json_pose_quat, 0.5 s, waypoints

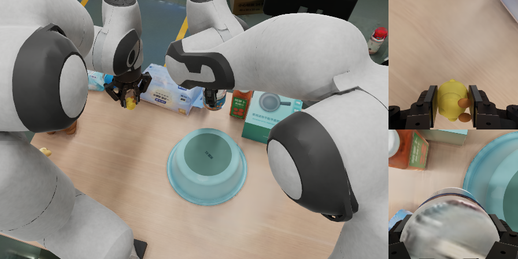R 469 84 189, 1 -11 -99, -99 -12 0, 63. L 409 322 150, -12 6 -99, 65 -75 -12, 28. Camera -109 -14 968, 49 13 -86, 26 -97 0
{"right": {"position": [0.469, 0.084, 0.189], "rotation": [0.037, 0.746, -0.664, 0.040], "gripper": 0.063}, "left": {"position": [0.409, 0.322, 0.150], "rotation": [0.048, -0.934, -0.352, 0.045], "gripper": 0.028}}

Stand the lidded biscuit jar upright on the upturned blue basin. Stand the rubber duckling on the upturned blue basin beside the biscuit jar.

{"right": {"position": [0.329, 0.043, 0.190], "rotation": [0.034, 0.747, -0.663, 0.039], "gripper": 0.023}, "left": {"position": [0.410, 0.322, 0.150], "gripper": 0.000}}
